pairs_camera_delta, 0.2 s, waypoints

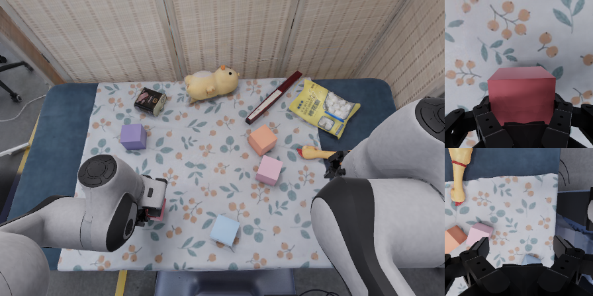R 241 106 556, 3 41 91, 0 91 -41, 85. L -220 173 764, 2 41 91, -12 91 -40, 65. Camera 863, -2 -41 -91

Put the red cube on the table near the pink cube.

R: position x=-12 y=-7 z=+36 rotation rx=+0.5 ry=+0.8 rz=+2.8 | L: position x=+21 y=-11 z=+8 rotation rx=-0.1 ry=-0.6 rz=-1.2 grip=-40
